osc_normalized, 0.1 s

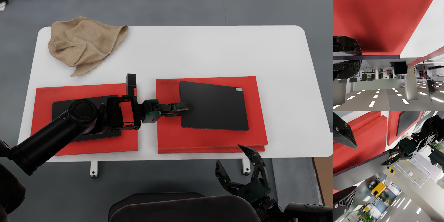R 268 -186 159, 90 41 -15, 41 -65 65, 85. L 410 -84 139, 15 -95 -28, 0 -28 96, 10. Camera 147 15 884, 33 -3 -95, -3 -100 2

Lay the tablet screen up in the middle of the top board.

[-0.004, 0.004, 0.005, 0.005, 0.007, 0.002, -0.78, 0.004, 0.002, -0.022, 0.000, 0.000, 0.000, 1.00]
